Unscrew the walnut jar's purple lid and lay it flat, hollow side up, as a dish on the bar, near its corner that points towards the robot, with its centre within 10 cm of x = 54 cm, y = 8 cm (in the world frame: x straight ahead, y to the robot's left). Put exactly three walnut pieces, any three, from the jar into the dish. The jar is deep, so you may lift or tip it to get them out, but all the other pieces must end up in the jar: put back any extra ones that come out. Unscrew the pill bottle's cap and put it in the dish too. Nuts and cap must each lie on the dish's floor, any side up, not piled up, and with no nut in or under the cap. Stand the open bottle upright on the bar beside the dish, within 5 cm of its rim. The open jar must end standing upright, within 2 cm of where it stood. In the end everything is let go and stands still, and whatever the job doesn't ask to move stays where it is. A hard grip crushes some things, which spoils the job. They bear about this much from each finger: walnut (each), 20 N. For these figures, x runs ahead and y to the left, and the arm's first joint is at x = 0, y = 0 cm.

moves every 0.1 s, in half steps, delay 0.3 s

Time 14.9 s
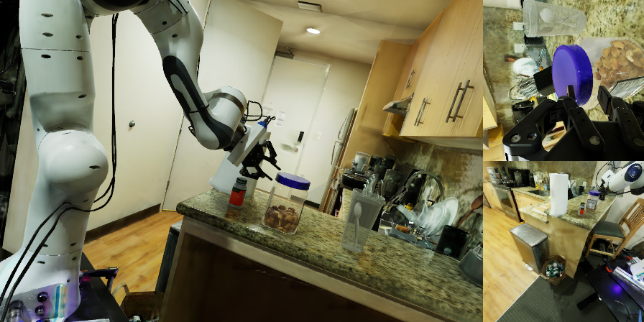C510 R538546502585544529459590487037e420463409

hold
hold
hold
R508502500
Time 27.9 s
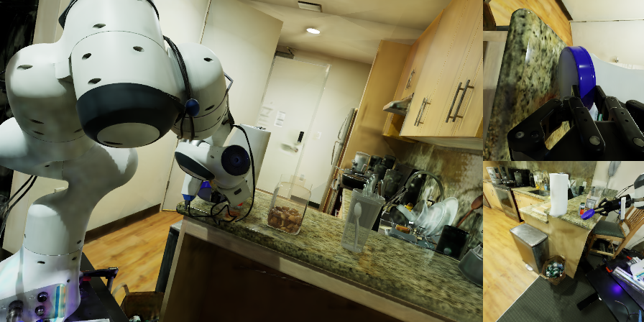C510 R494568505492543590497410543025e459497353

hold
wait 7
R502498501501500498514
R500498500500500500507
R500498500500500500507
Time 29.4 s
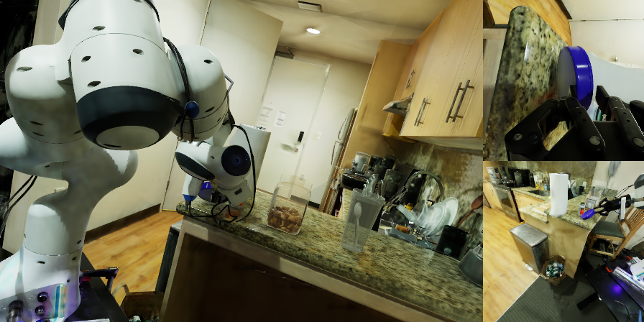C510 R494567505492543590496409542032e459497353

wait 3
R500506500496500499500
R500510500492500500500
R499522496488500499500
R501534490482500499500
R502544484477500500500
R501552480473500499500
R502556478471500498500
R503556476473500499500
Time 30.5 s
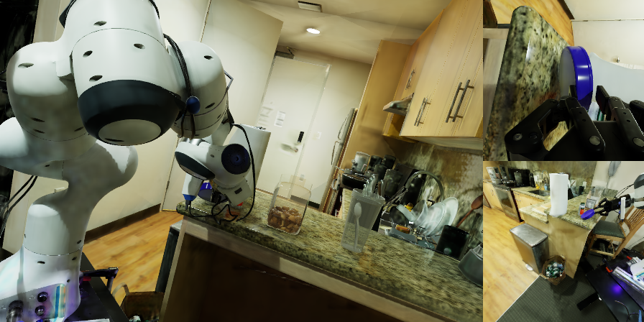C510 R494569504493546589496411545032e458494354

R501548480477498500500
R501544482479498500500
R502538484483500502500
R504534487483500502500
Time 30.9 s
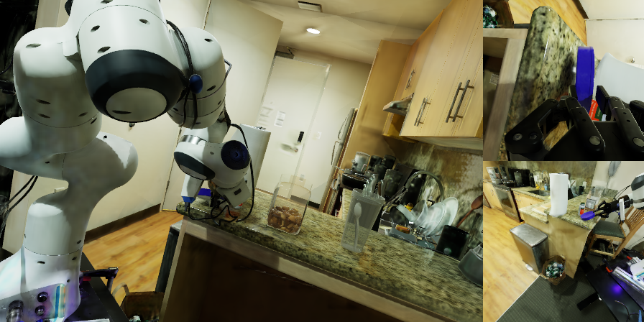C510 R494574503494553584495415553032e457489359

R503528490487500501500e485464539
R500526492487498501500
R502526494487498501500
R502524494487498501500
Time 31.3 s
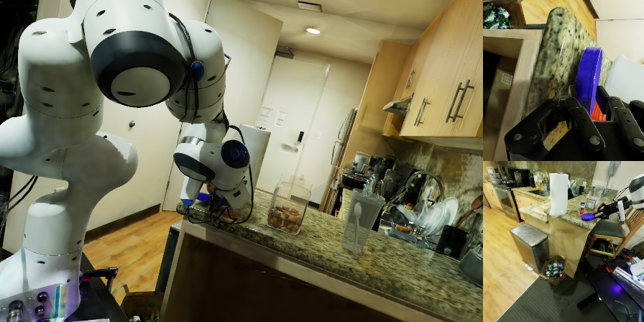C510 R494579501494559581494419559032e455485363

R504522495489500501500
R503518497491500502500
R501514498493500502500
R500510500
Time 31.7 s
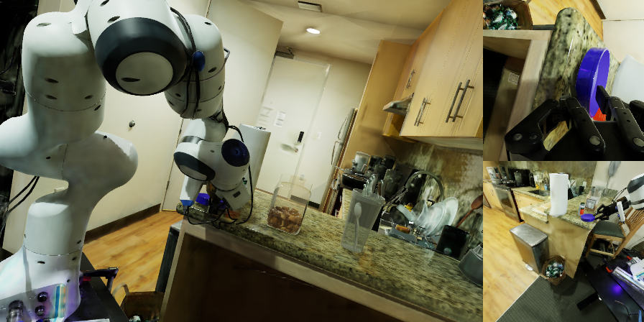C510 R494581500494562578494422562032e454482366

R499508502
R499508502
R499506502
R499506502
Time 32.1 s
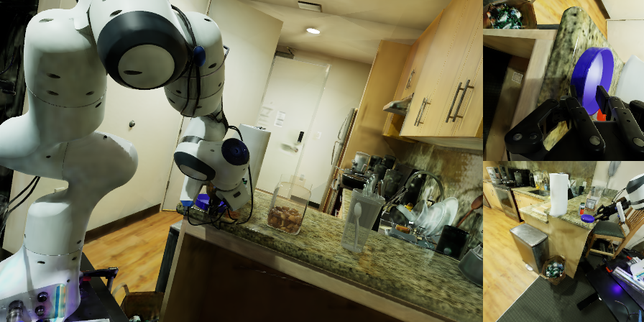C510 R495582500494564577493423563032e454481368

R502504501
hold
hold
hold
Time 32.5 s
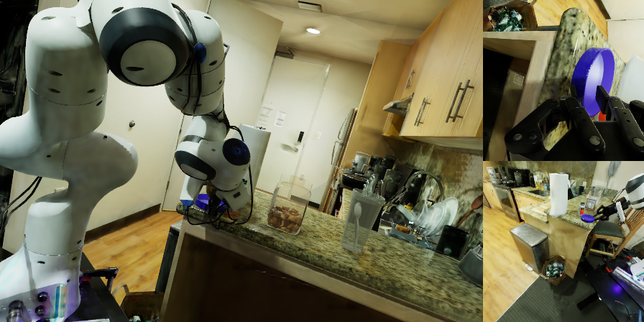C510 R494583500493565576495424564032e453480369

hold
hold
hold
R498498493
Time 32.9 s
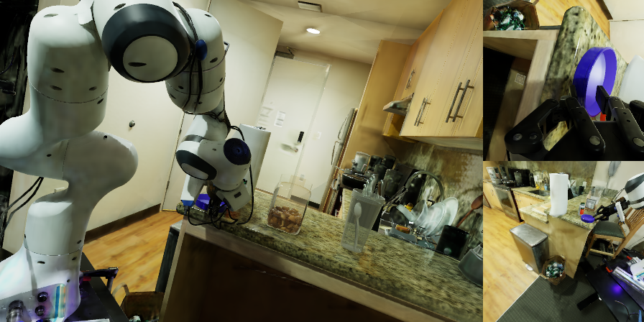C510 R495583500493565576495424565032e453479370

R500498485
R501496475
R501494467
R501466467
R496442468
R506412479496498493500
R515398483489498489500
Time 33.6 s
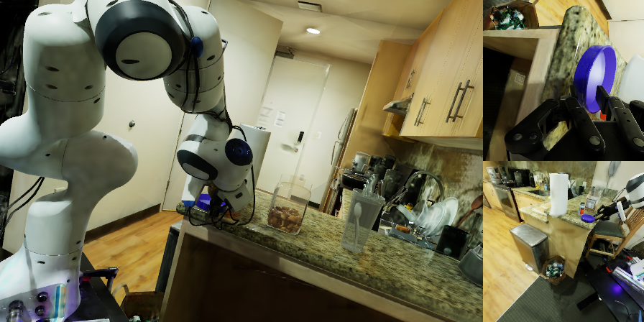C510 R496582498493564576495423564032e449478369

R535388499476496481500
R553384511468496474500e403452565
R569390519463496469500
R578402526460496466500
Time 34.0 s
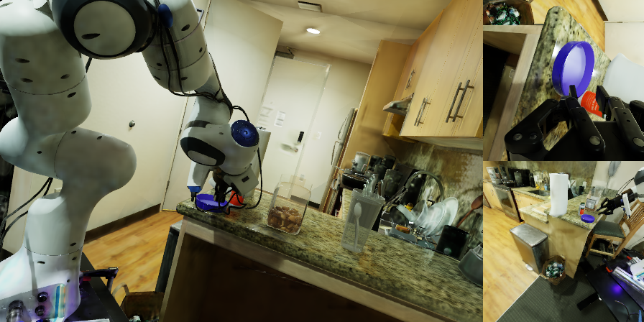C510 R497565497495565576488424564032e436475368

R590422529456496465500
R602436530456496465500
R608460530458498465500
R612478531460500466500
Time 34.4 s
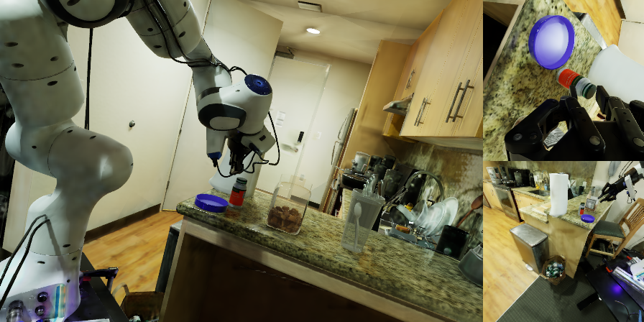C510 R506546502503575566472437573032e426469377

R603492526464500471500
R603500526466500472500
R607504527466500472500
R603504526468500473500
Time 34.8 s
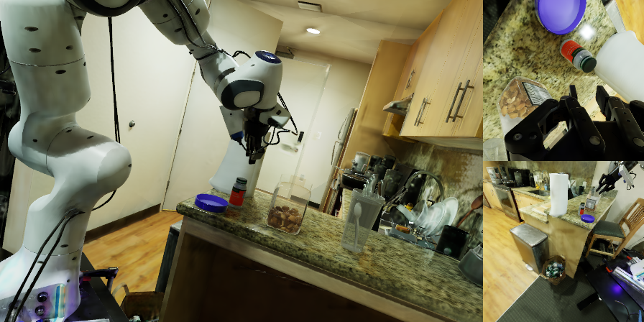C510 R517539507513582555461453579032e426465389

R604504529469500471500
R600502528471500471500
R595502524472500474500
R576500517479502480500
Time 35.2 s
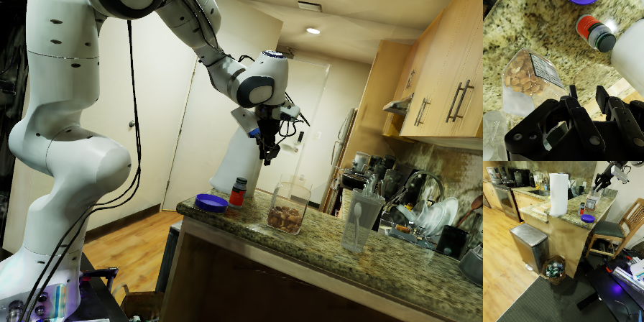C510 R531539512524587543453472583032e431464404

R567500514483502481500
R558498510484502483500
R552496506486502484500
R548494505487502486500
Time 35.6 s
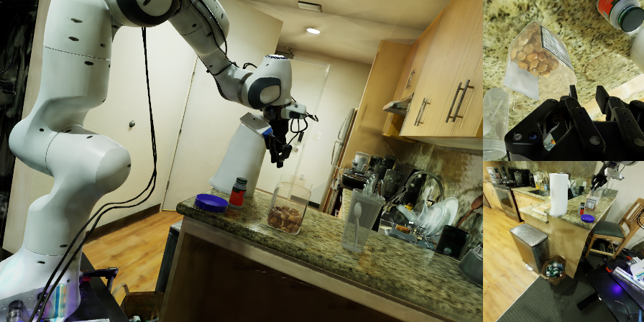C510 R541540516532588536448485584032e434464414

R543494503489502487500
R539496502489502489500
R535496501489502489500
R533496501491502489500
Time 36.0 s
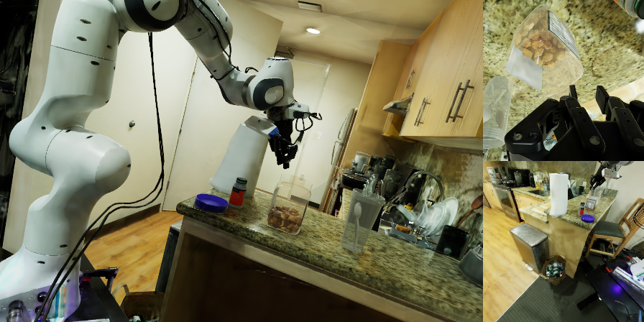C510 R546539518537587532447492584032e436465419

R533496501491502489500
R528496497492504492500
R522496496494504492500
R519496493495504495500
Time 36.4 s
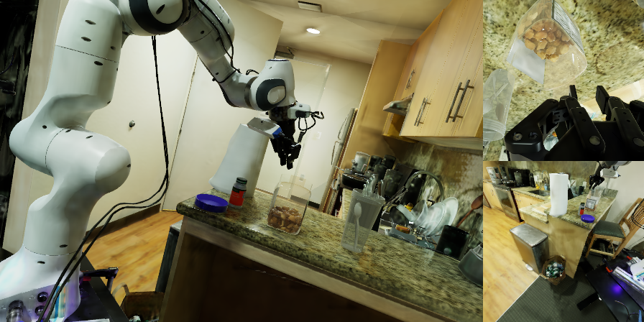C510 R549539520539587530446496584032e437466422

R515496492495504495500
R515496492495504495500
R513496491495504495500
R510498494497504497500
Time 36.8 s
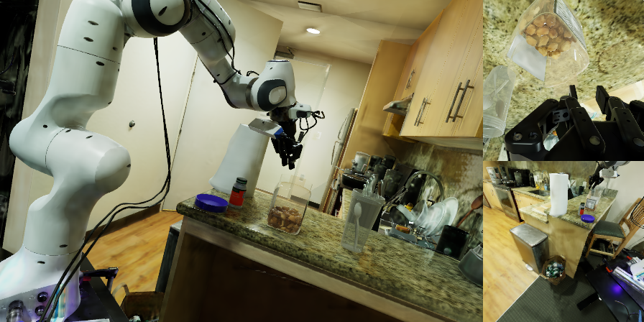C510 R550539520540587529445497584032e437466423

R507498498
hold
hold
hold
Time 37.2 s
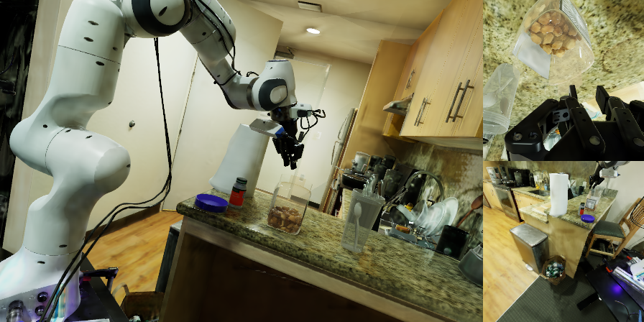C510 R551539519542587527446500584032e438466424

hold
hold
hold
R504518501
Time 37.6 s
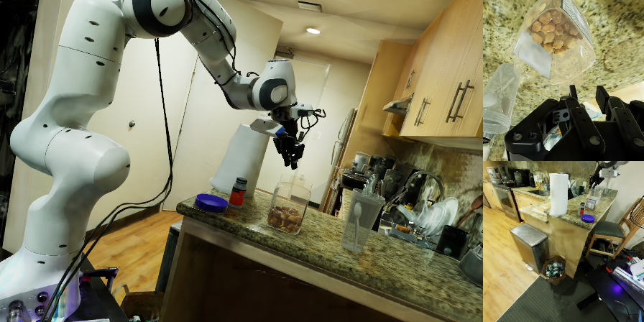C510 R552539519542587526447500585032e438466424

R507530504
R511540507
R508534508
R508530510
R504526509507498498500
R502524507507498498500
R498524506508498500500
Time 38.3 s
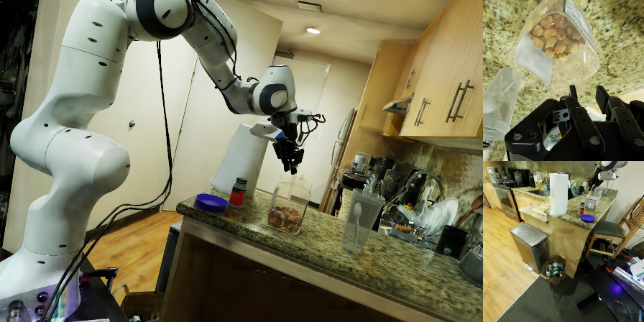C510 R553544519542588524447502585032e439467427

R497524503508498500500
R495522505508498500500
R495522505508498500500
R495518505508498500500
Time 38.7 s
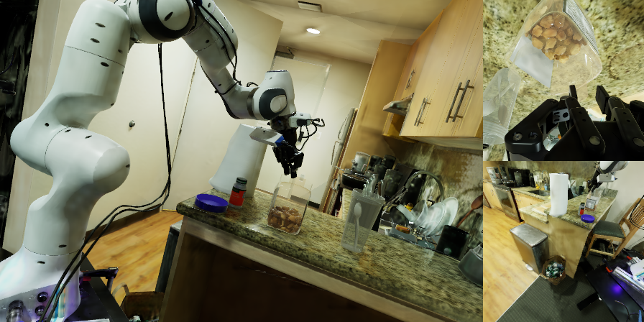C510 R554547520543587523447503585032e440468428

R495512505508498500500
R495508503508498500500
R493504502508500502500
R493504502508500502500
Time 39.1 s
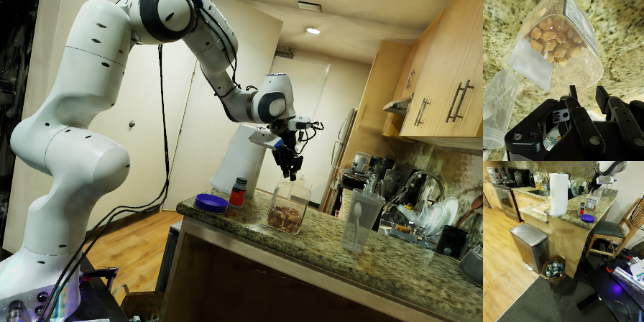C510 R554549520543587523447503585032e440468429

R493504502508498502500
R493504502506498500500
R494502500
R494500498
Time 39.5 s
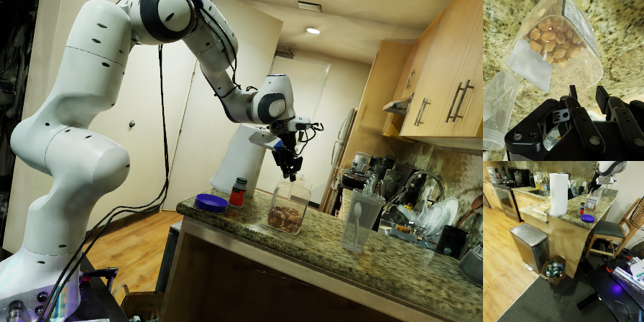C510 R554550520543587525448501585032e440468429

R495496496
R497494497
R497494497
R497496497
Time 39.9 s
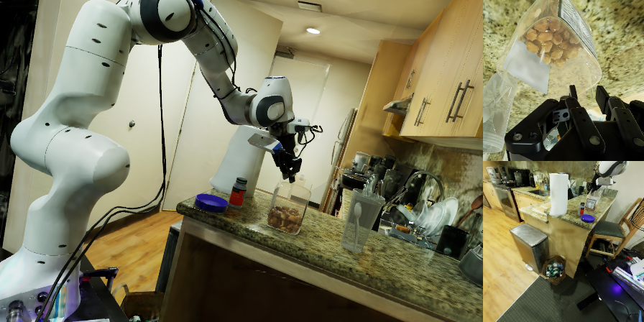C510 R553551521543587526447500585032e440468429

hold
hold
hold
hold
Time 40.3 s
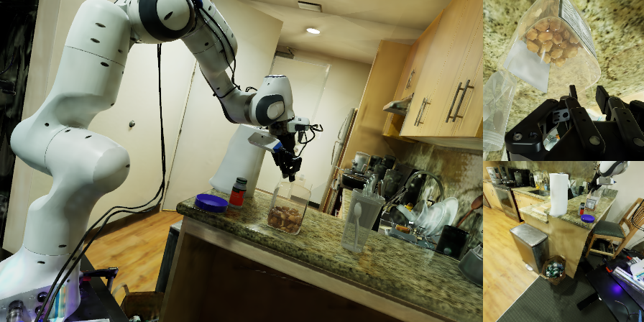C510 R553550520543586527447500585032e440468428

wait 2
R501502502500500500468
R502502501500500500468
R502502501500500500471
R502502501500500500480
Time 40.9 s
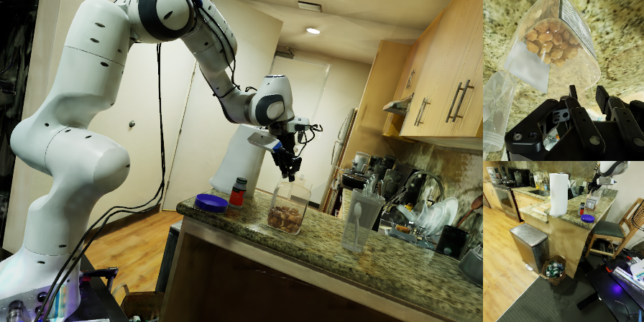C510 R553550520542586527447500585030e439467428

R502502501500500500489
hold
hold
hold
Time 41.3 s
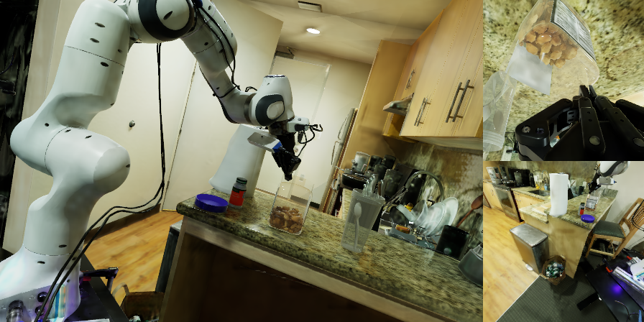C510 R553550520543586527447500585005e439467428

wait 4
R500482500499504502496
R496464499501506504496
R471436484505516514496
R446408469510526524496
R426400459516530525496
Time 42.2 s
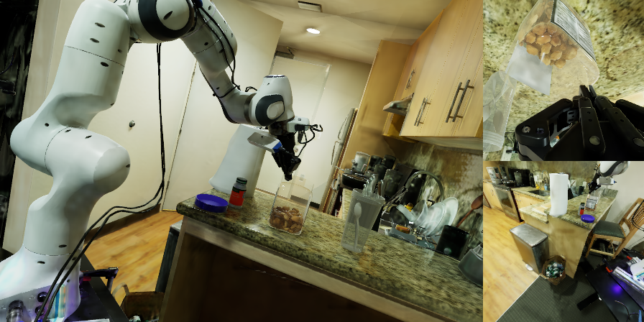C510 R553550520542587527447500585005e439467427

R416402452518528524496
R412416444518526524496
R427444455512520516496
R425452455512520516496
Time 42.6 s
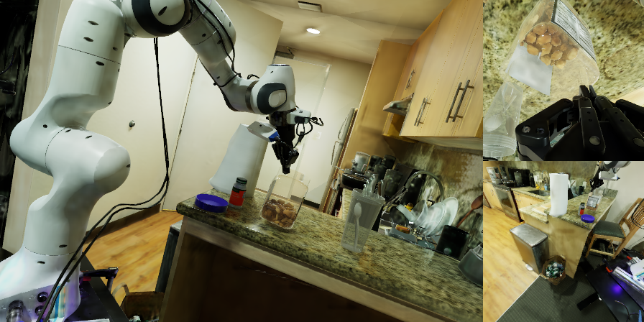C510 R548542516536590526456492590005e437466422

R423454456512520516496
R422452453512522518496
R433454459511518513496
R440454461509516511496
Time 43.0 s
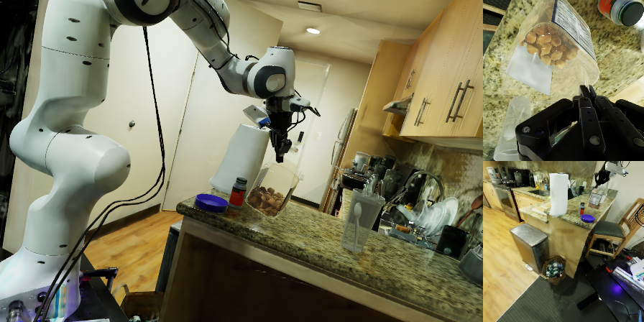C510 R538535510530591528466482592005e433464410

R448458463508516508496
R453462466506514508496
R460466470507514506496
R468468473505512505496
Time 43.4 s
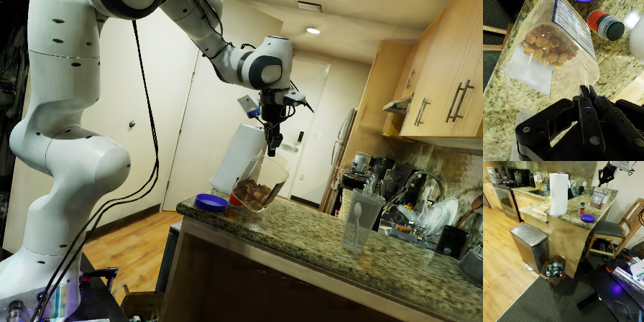C510 R529531505524592531475475594005e429464401

R473470476503512503496
R481474480503510503496
R480474482503510503496
R481474480503510503496
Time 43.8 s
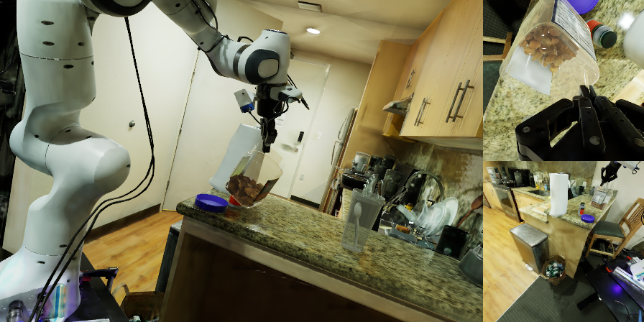C510 R525529502522592533480472594005e427464396

R479472480503510503496
R480472482503510503496
R483474485502510501496
R487476488502508501496
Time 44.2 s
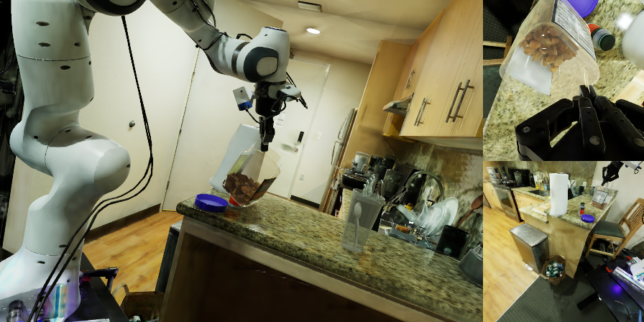C510 R523528501521592533482470594005e426464394

R491478489500508500496
R492480490500506500496
R494480490500506500496
R494480492
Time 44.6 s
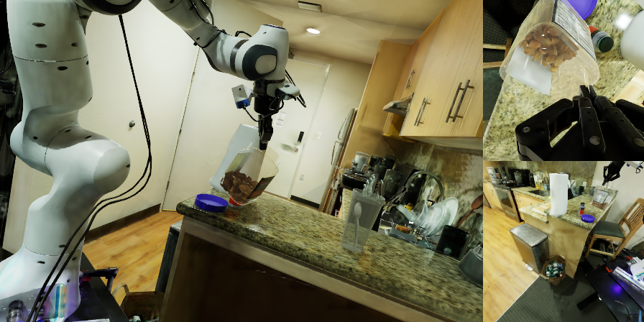C510 R522528500520592534483470594005e425464392

R498484493
R501490496
R503496497
R504502499
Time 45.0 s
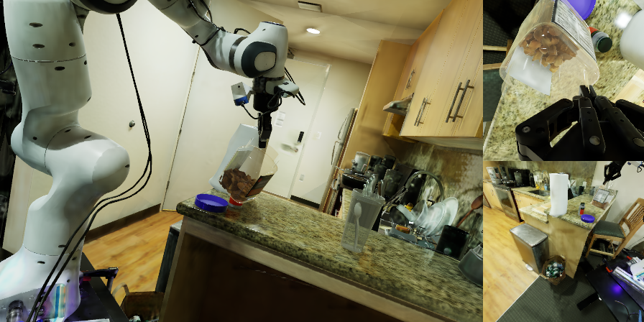C510 R521525499521592534485469594005e424465391

R506502500
R506502502
R506502502
R506502502
R504502501
R503502503
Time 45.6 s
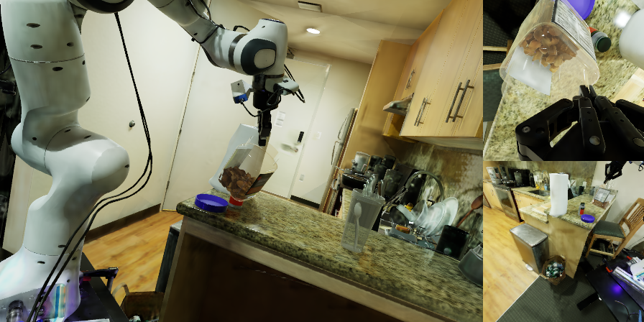C510 R521525498521592534485469594005e424465391

R503500503
R503500503
R503498503
R501498502
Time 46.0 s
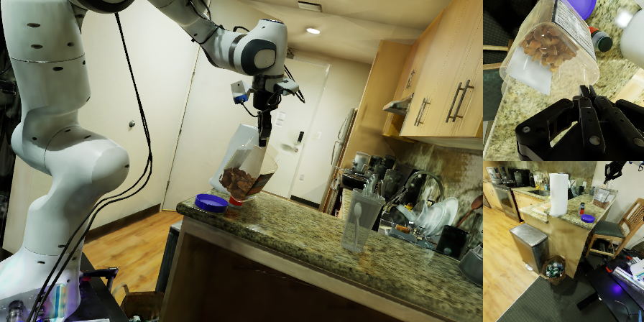C510 R521525498521592533485470594005e424465391

hold
hold
hold
hold
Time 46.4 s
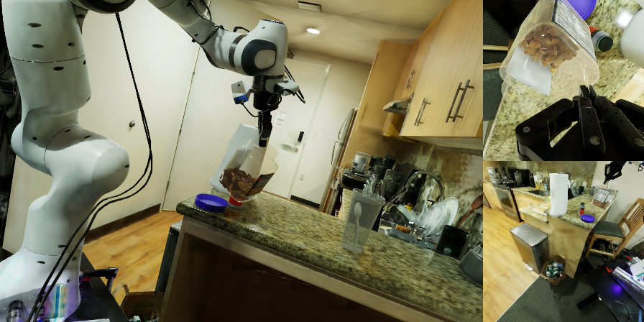C510 R521525499521592533485470594005e424465391

R479506517509506507496
R459510534517512513496
R438518553526516520496
R419524567533518524496
R424522556532516521496
R421522553533516524496
R418518550535518524496
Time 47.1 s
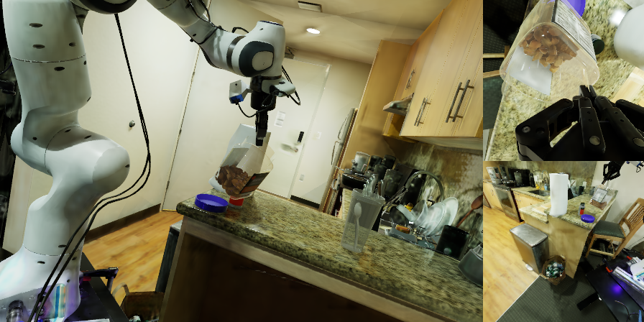C510 R516526505518591538494463593005e424465391

R426514542531516523496
R421516545533518524496
R416516547536520527496
R432514537532518521496
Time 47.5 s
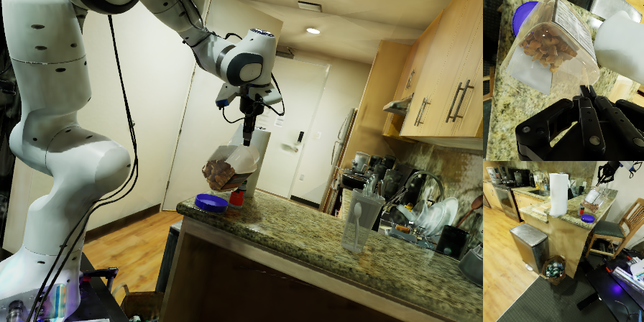C510 R507530513513587548506451587005e424465390

R438518531535518524496
R445520526538520527496
R455530521545516531496
R463538515549510532496
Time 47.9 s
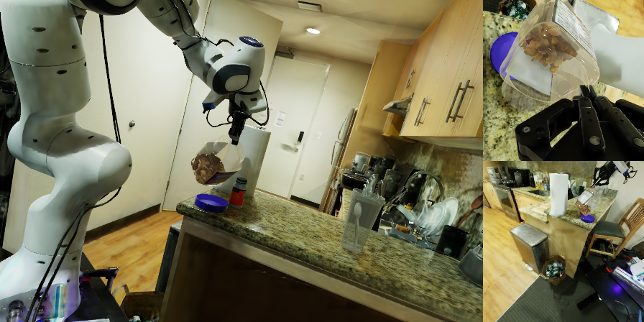C510 R499532520509582556517443580005e424465389

R476550504549504532496
R487558494552502531496
R494558490552500531496
R495556488552500531496e664590408
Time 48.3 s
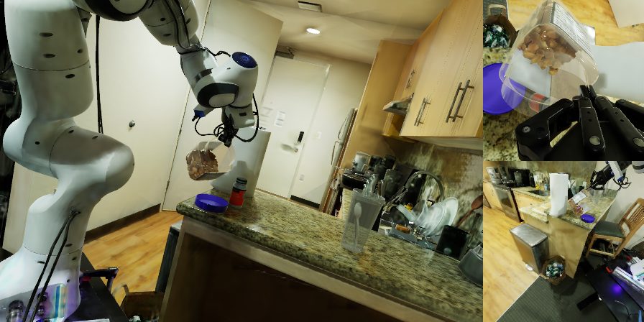C510 R494537526502569573532431564005e432467385

R491554487553498533496e683626395
R487548488553496533497
R478532490544496529497
R475526491544496529497
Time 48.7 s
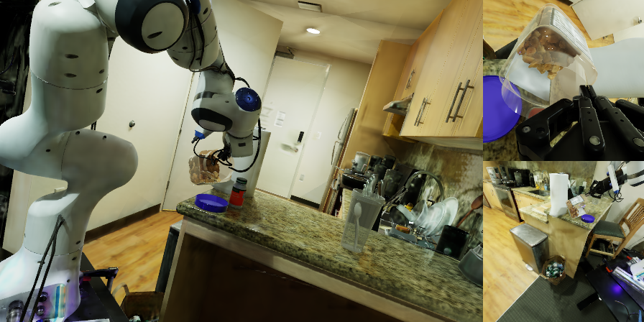C510 R498546526496551586542423548004e450475379

R475518493543496526497
R476514496537498523497
R477512494533498522497
R475508491530498521497
